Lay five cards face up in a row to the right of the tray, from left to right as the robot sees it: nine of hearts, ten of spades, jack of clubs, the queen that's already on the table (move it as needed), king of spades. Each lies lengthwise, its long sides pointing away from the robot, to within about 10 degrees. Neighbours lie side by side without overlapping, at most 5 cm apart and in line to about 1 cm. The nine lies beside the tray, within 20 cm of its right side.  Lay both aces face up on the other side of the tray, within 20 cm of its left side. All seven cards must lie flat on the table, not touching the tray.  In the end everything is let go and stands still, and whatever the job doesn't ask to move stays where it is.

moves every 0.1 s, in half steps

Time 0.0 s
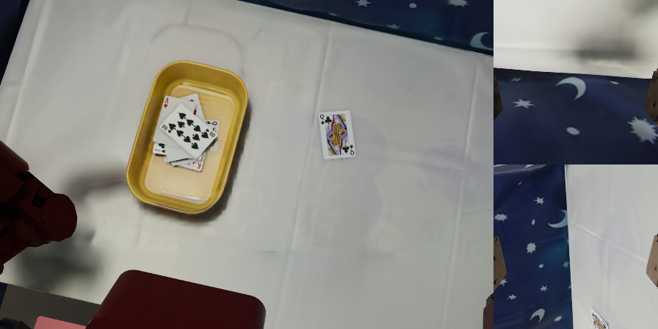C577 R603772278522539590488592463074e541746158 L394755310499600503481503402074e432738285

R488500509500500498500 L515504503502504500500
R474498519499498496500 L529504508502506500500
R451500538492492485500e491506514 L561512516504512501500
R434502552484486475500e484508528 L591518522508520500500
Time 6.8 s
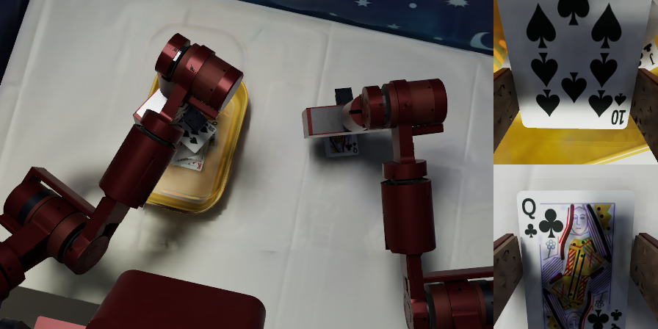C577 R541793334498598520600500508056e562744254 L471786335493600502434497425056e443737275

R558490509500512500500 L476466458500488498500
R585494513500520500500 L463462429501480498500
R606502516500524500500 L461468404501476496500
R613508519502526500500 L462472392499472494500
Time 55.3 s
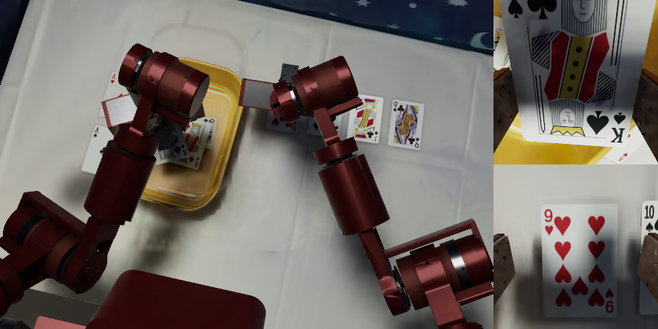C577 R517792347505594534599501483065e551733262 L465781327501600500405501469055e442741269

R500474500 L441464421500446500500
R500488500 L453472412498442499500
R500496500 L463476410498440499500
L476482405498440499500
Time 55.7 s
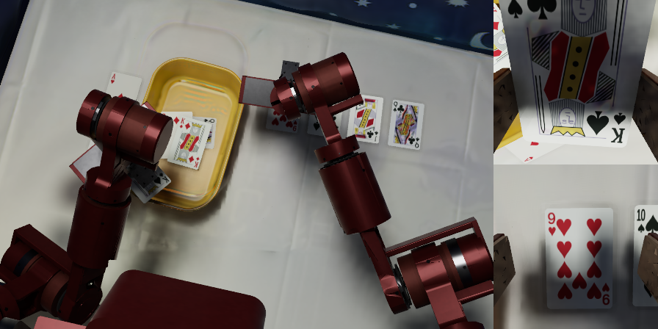C577 R517789347505594534599501483065e551732262 L455775309502600500429501430055e439748257

Re488500494 L487488402498438499500
Re488500494 L504506404498440500500
L517522404498442500500
L527558422498456499500
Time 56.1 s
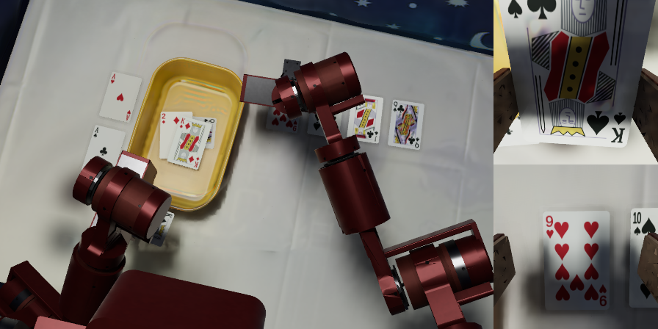C577 R518789347505594534599500483065e550732262 L457778289502600500467501406055e435752243

Re494498499 L518548461498482499500e478514448
L518558465498484500500
L520584473500484500500
L513596478498492500500
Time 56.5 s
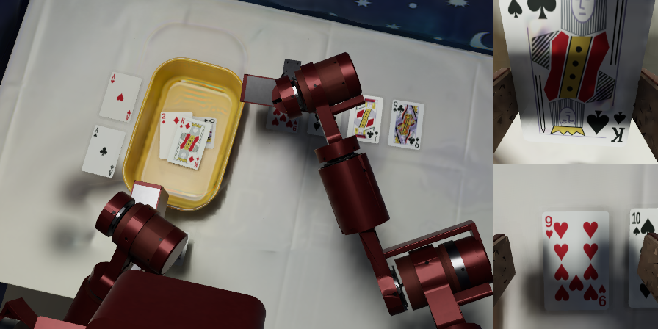C577 R518789347506594534599500483065e550732261 L462792283503600500479500402055e430755230

L504570491e492496457
L501544496e504490466
L501520498500500500514
L500506498500500500509
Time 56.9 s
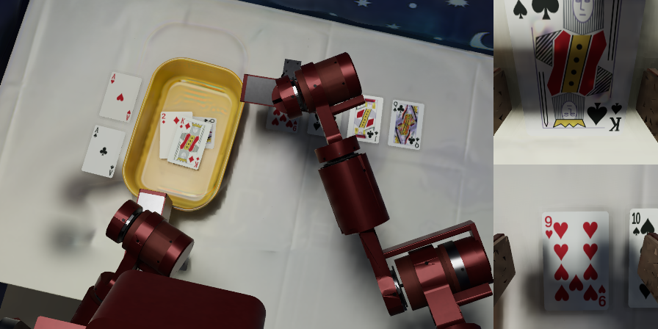C577 R518789347506594534599500483065e550732261 L462801282502600499480500402065e429754225

hold
Le507494494
Le507494494
hold
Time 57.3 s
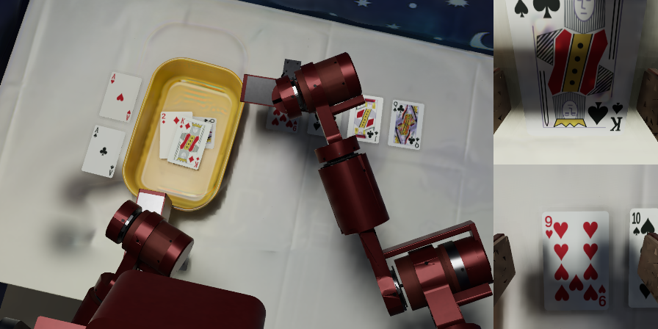C577 R518789347506594534599500483065e550732261 L462801282503600500480500402065e430754224

hold
hold
R502492489498504500500 L498484500
R501484477496510501500 L496470501
R499490486496506501507e495500497 L499480502500500500506e499504515
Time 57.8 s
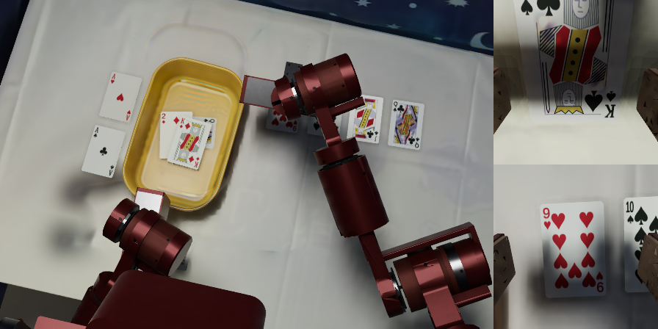C577 R518787345506594532598500480067e549733261 L462797282503600499480500402067e430754226

R488488460490520502507 L471462509500500500506
R481480428484536504500 L442434516
R467476413481544506500 L411438525
R458476409479550509500 L390452532500500502500
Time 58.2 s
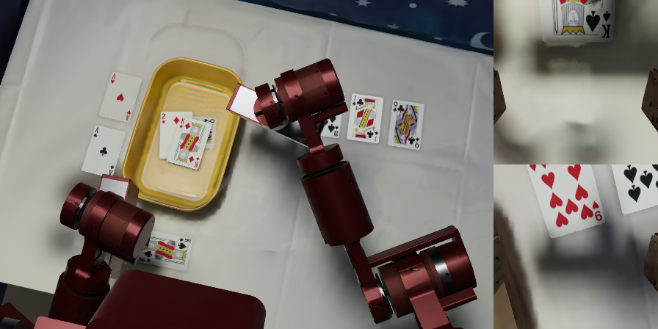C577 R513783329510598518588500452071e545732259 L447786285503600499479500402071e429755233

R452476410482550510500 L383464536e491508547
R452478417482548512500 L383470537e493504549
R444480419483550516500 L395472535500496502500
R441482421485550516500 L407474534
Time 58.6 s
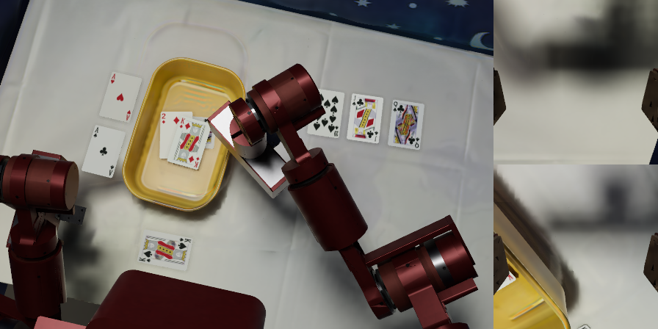C577 R501779311503600502562500421071e545732260 L424779293501600499479499402071e426757245

R437484422486550518500 L442476524
R435484425488550519500 L473476515e521486528
R430490428491550523500 L491486506e538480503
R426494429493552522500
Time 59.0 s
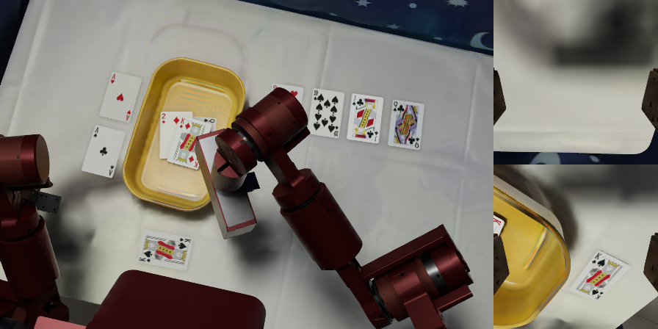C577 R487775296487599497526500403071e544736256 L418776296501600500480500402071e427756251

R423502434495550522500
R420510441497550523500 Le521490491
R420534449499546521500 Le524488490
R422556457500540518500
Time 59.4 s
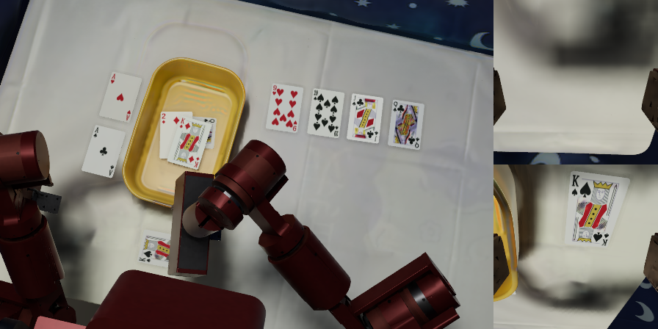C577 R470780284471596503489500401071e543744247 L418775296501600500480500402071e429755250

R444576472501526512500
R468590487501514506500
R485566495501508504500
R497542497
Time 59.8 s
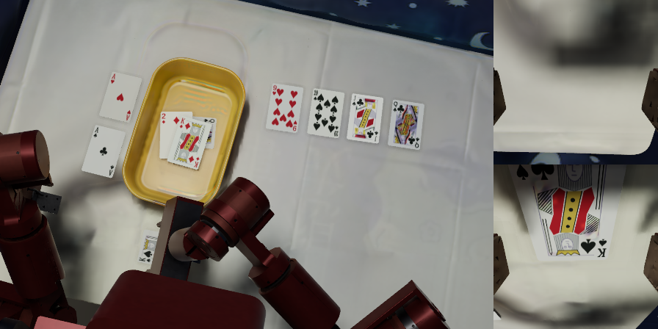C577 R463795281466594507479500402071e542750237 L418775296501600500480500402071e430754250

R500524500
R500514502
R500510500 Le511494495
R502508500 Le509494496
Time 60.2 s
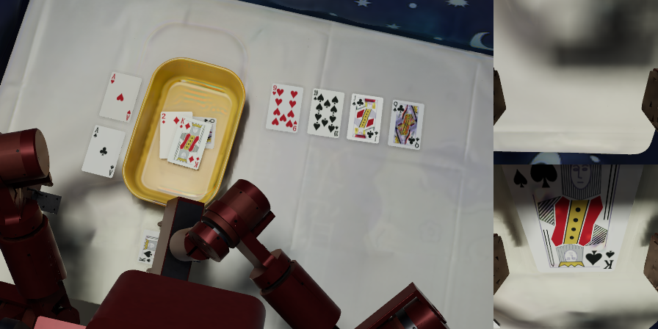C577 R463798281466594507479500402071e543751236 L418775296501600500480500402071e431754250

R502506500
R500502500
hold
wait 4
R500508500
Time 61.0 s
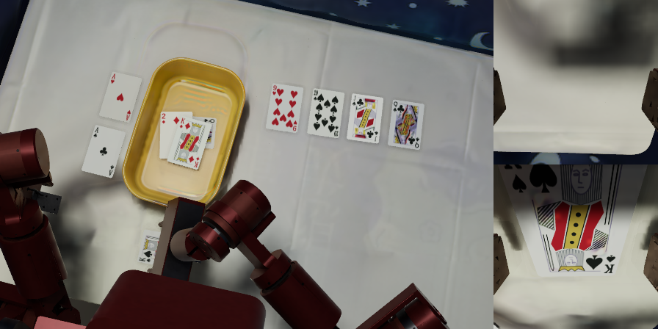C577 R463798281466594507479500402071e543751236 L418775296501600500480500402071e431754250

R500516500
R500514500
R500508500
R500504498500500500479
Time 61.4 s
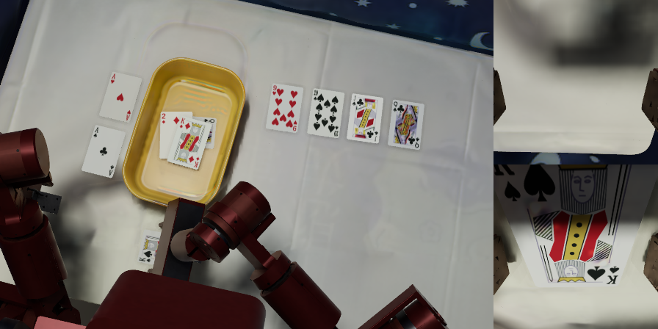C577 R463801281466594507479500402065e543751235 L418775296501600500480500402071e431754250

R500502500500500500479
R500500500500500500492
R500500500500500500495
R502502500500500500495
R502500500500500500495
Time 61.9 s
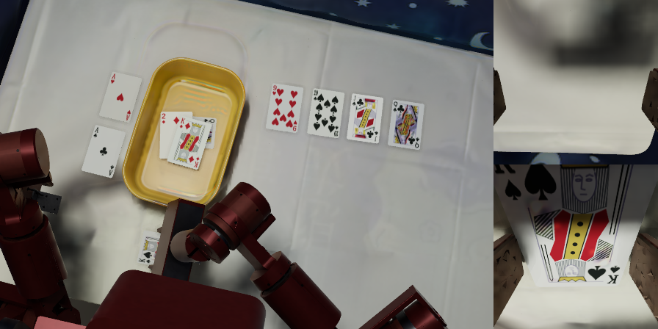C577 R462801281466594507479500402055e543751235 L418775296501600500480500402071e431754250

R500488502500500500505
R500476502
R500462500
R498456500
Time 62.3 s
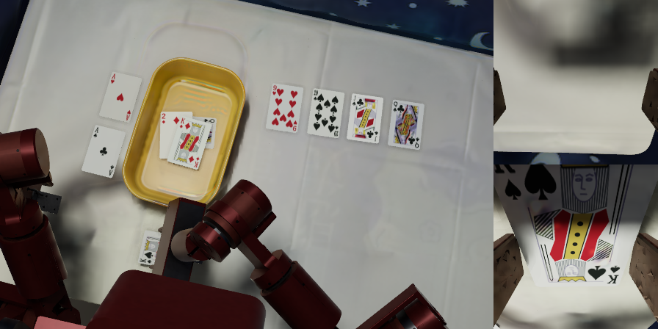C577 R463796281467594507479499402055e543751236 L418775296501600500480500402071e431754250

R498472500
R498492500
hold
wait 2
R513494495500502500500
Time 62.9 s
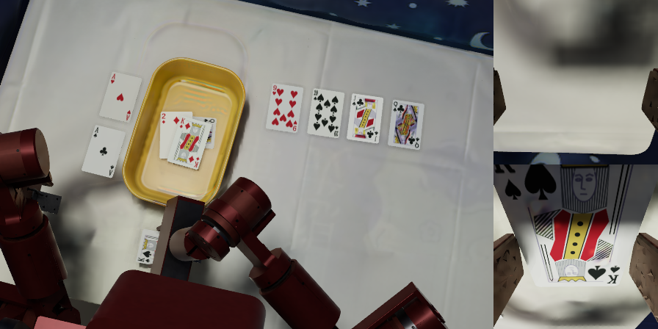C577 R463793281466594507479500402055e543751236 L418775296501600500480500402071e431754250

R529492491500506500500
R564494493500518500500
R593496493500528500500
R613500500500532498500
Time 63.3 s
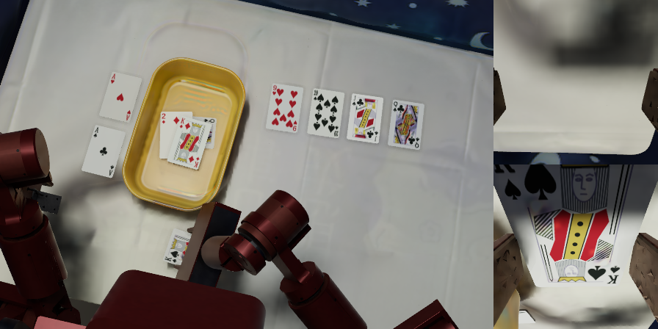C577 R478791280468594513464500407055e550756231 L418775296501600500480500402071e431754250

R621500509498536499500
R623500518498538500500e531528437
R622502523500538500500e515524433
R619504526500540500500
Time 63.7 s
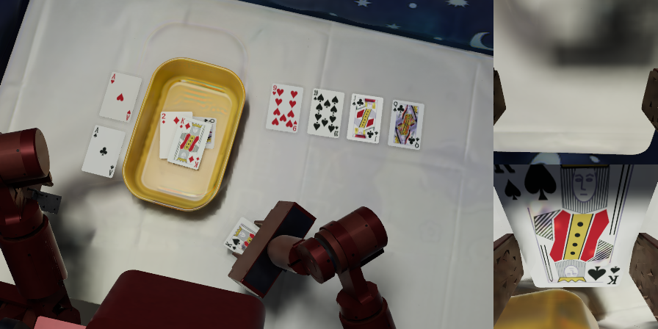C577 R504791284472594521440500420055e558761220 L418775296501600500480500402071e431754250

R618502532500538500500
R617500536500538500500e504504472
R616500541500538498500e486500475
R610502542498540500500
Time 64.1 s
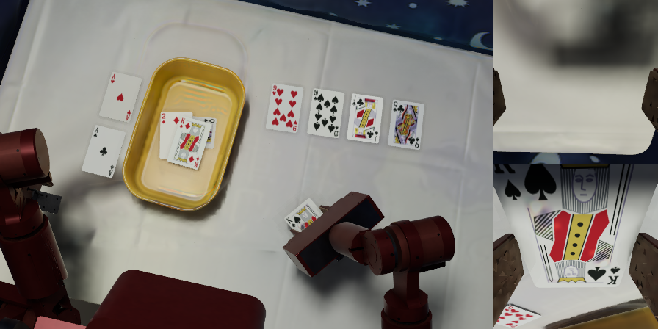C577 R529792292480594527419500441055e560763216 L418775296501600500480500402071e431754250

R611500546500540500500
R610502550500538500500e493494514
R610502557500538500500e480488521
R601502556500538500500
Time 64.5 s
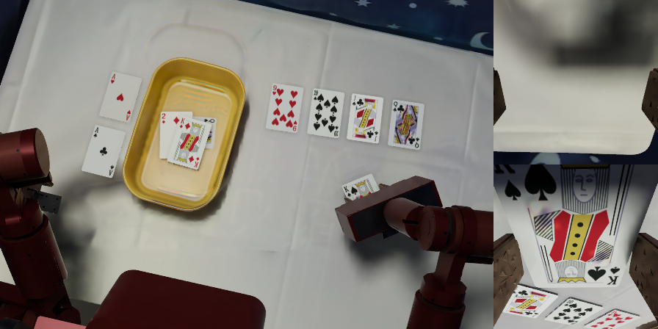C577 R552792303489594531406500467055e561761220 L418775296501600500480500402071e431754250

R600502559500538500500
R600502567500538500500e493480551
R599504571500536500500e485474559
R590508578500536502500
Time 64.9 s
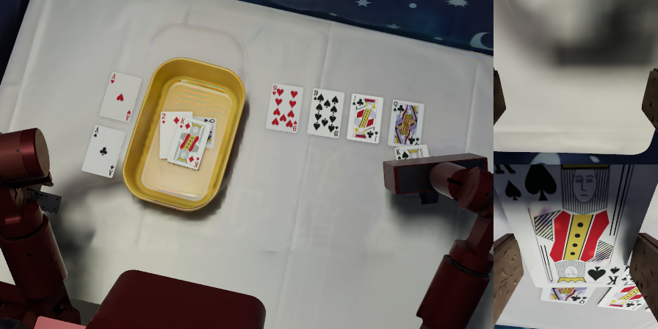C577 R574793318498594533400500495055e561757231 L418775296501600500480500402071e431754250

R589510582500536500500
R574516579502532500500e499462566
R559522575502526500500e487460560
R527526547500514500500
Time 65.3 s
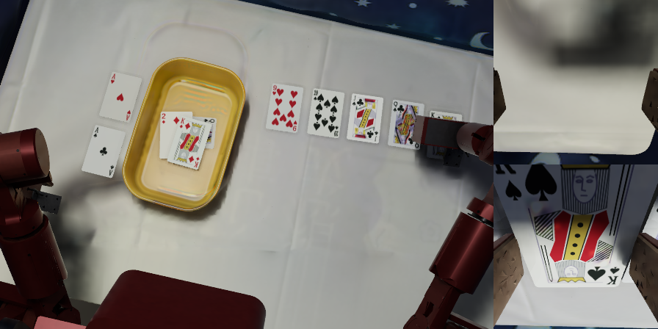C577 R588797333505594533401500516055e562750244 L418775296501600500480500402071e431754250

R512524524
R504516509500502500514
R502504501500502500509e475488508
Re475490506
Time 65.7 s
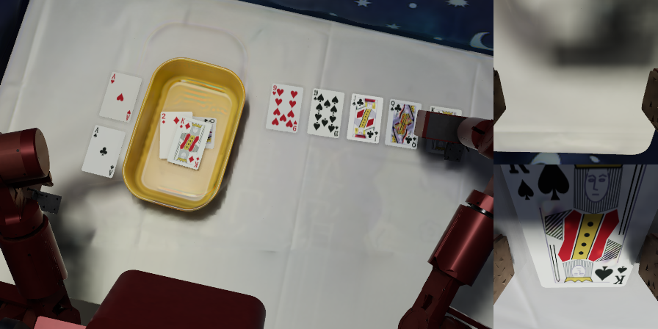C577 R589801335506594533402500517065e561748246 L418776296501600500480500402071e431754250

R496500499
hold
hold
hold
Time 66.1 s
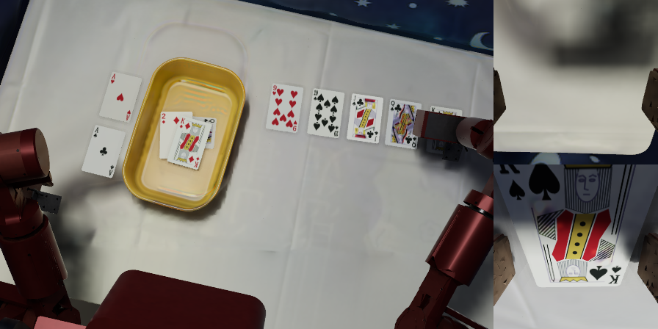C577 R589800335506594533402500518065e560748246 L418776296501600500480500402071e431754250

hold
R500488500
R500476500
R499454486500500500506
R498436472500500500506
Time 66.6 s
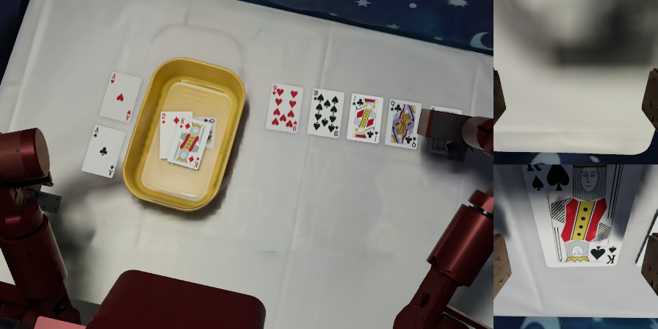C577 R589793333506594533402500518069e559748246 L418776296501600500480500402071e431754250

R494442440e464504480
R492450412e460516460
R491464416
R492474424
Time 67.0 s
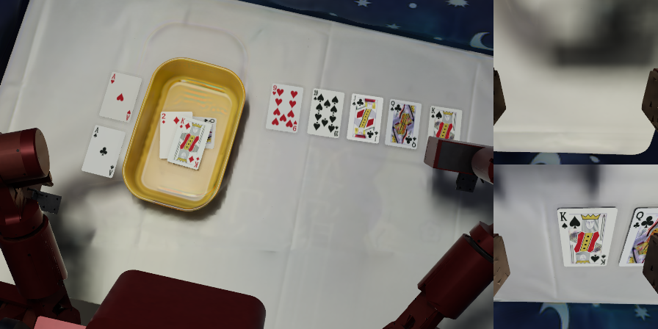C577 R588783317506594533402500518070e553750240 L418776296501600500480500402071e431754250

R494482450
R496486476
R498490490
Re510506498
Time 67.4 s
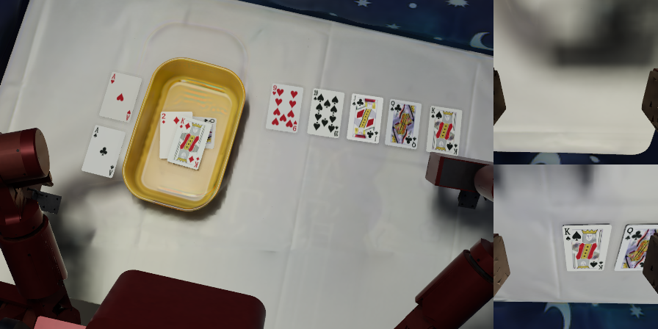C577 R587780312506594533402500518070e552751237 L418776296501600500480500402071e431754250

Re510506498
hold
hold
hold
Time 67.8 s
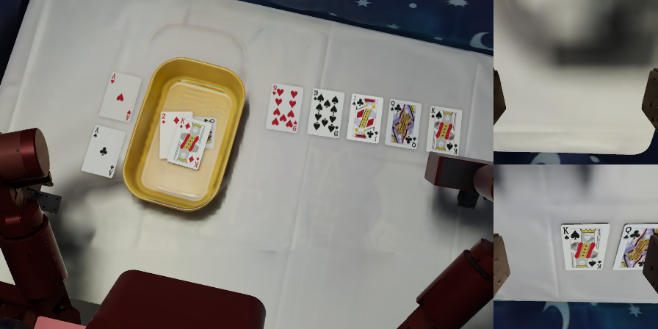C577 R587780312506594533402500518070e553752237 L418776296501600500480500402071e431754250

hold
hold
hold
hold
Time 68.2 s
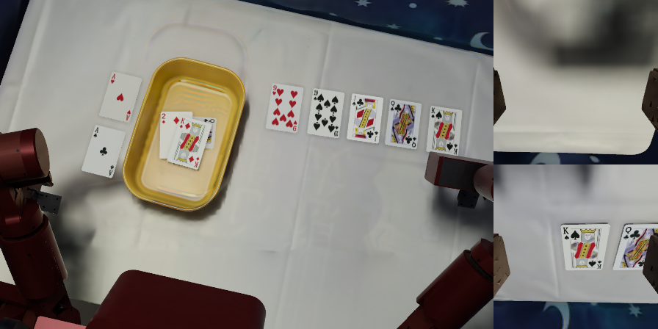C577 R587780312506594533402500518070e553752237 L418776296501600500480500402071e431754250

hold
hold
hold
hold
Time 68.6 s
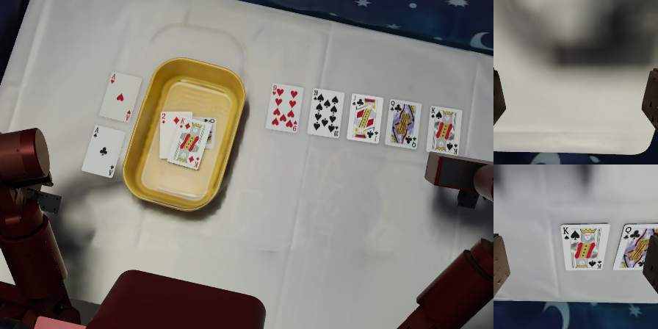C577 R587780312506594533402500518070e553752237 L418776296501600500480500402071e431754250

hold
hold
hold
hold
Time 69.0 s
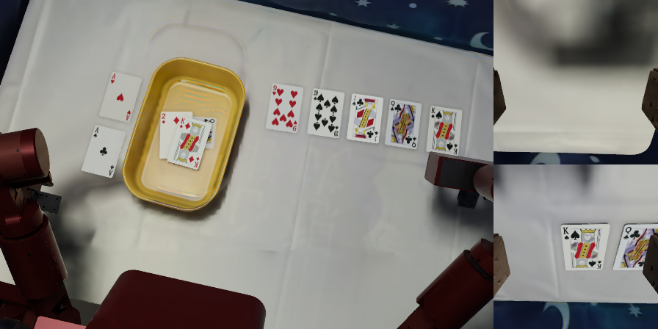C577 R587780312506594533402500518070e553752237 L418776296501600500480500402071e431754250

done
